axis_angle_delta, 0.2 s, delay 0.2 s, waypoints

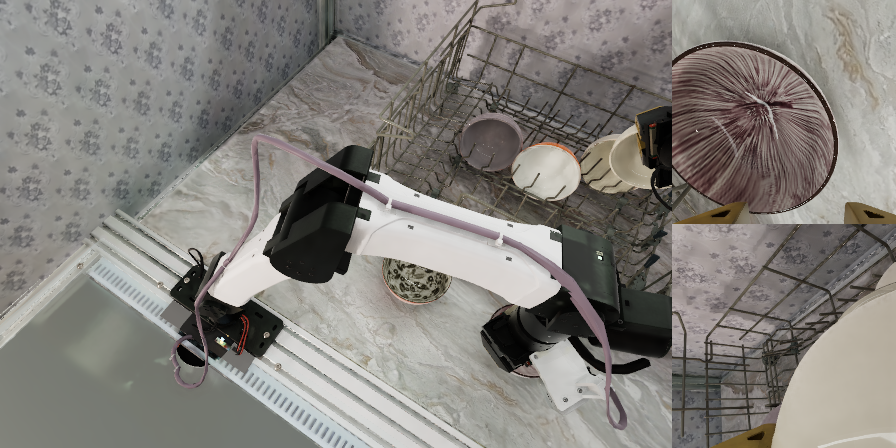R 505 -128 252, 77 44 -45, -14 -57 -81, 10. L 165 -109 113, 17 -6 -98, -86 48 -18, 37. Camera -127 9 706, 45 28 -85, 54 -84 1

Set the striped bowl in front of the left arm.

right position: 0.2 -0.9 -2.8; rotation: -0.27 0.23 -0.94 0.6; gripper: 0.0
left position: -1.2 0.8 -1.1; rotation: -0.81 -0.11 -0.58 0.7; gripper: 3.8
